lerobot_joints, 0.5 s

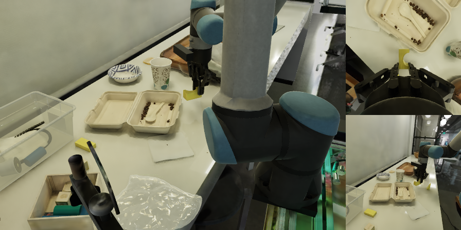R joints -241 -79 128 -139 -90 -110, 329 -319 91, 0 0 -100, 75 -66 0, 28. Camera 69 553 580, 32 -77 -56, -93 -38 0
{"j1.pos": -241.2, "j2.pos": -78.5, "j3.pos": 128.0, "j4.pos": -139.1, "j5.pos": -89.9, "j6.pos": -109.9, "grip.pos": 32}

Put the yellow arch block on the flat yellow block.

{"j1.pos": -221.9, "j2.pos": -80.2, "j3.pos": 127.5, "j4.pos": -137.3, "j5.pos": -89.8, "j6.pos": -69.7, "grip.pos": 0}
